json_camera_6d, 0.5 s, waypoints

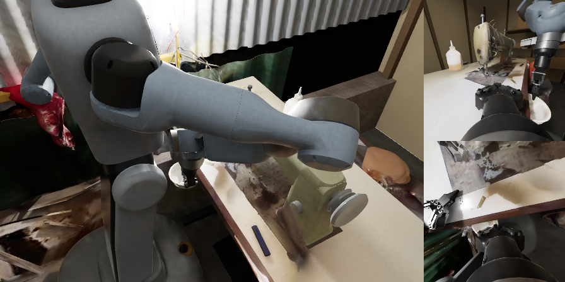R -83 149 1041, -13 53 84, 21 84 -50, 3. L 3 14 1090, 79 57 -23, -57 55 -61, 0. Camera 754, 0 -74 -67
{"right": {"position": [-0.083, 0.149, 1.041], "rotation": [0.968, -0.116, 0.222, 0.215, 0.841, -0.497], "gripper": 0.003}, "left": {"position": [0.003, 0.014, 1.090], "rotation": [0.215, -0.612, -0.761, -0.574, 0.551, -0.606], "gripper": 0.000}}

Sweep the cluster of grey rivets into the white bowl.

{"right": {"position": [-0.084, 0.148, 1.040], "rotation": [0.967, -0.117, 0.228, 0.219, 0.842, -0.494], "gripper": 0.000}, "left": {"position": [-0.010, 0.024, 1.084], "rotation": [0.209, -0.614, -0.761, -0.590, 0.541, -0.599], "gripper": 0.000}}
